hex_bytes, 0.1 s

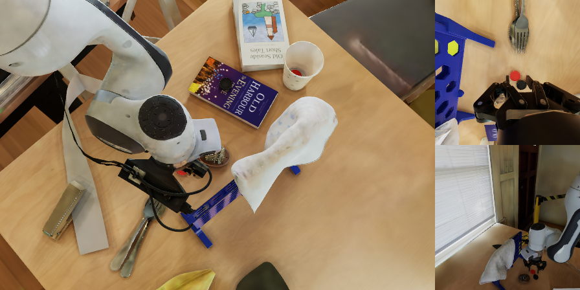R -84 916 195, -1 100 0, -86 -1 52, 50. Camera 941, 0 97 26, 100 0 0

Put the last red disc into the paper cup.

8068038028008008006E0
